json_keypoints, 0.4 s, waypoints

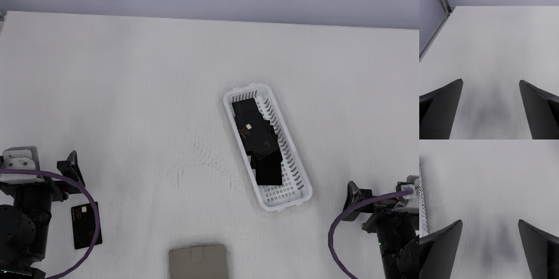R 337 -303 74, 97 -4 -25, -3 -100 2, 86. L 359 312 94, 98 15 -14, 15 -99 -5, 86. Camera 138 0 752, 38 2 -92, 5 -100 0
{"right": {"points": [221.3, -298.6, 103.4, 339.2, -250.0, 72.4, 335.7, -356.3, 75.0]}, "left": {"points": [241.7, 293.5, 110.7, 367.0, 259.4, 91.5, 351.2, 364.5, 97.0]}}

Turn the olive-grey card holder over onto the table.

{"right": {"points": [194.9, -264.5, 145.4, 269.1, -172.6, 88.4, 319.3, -265.2, 103.7]}}
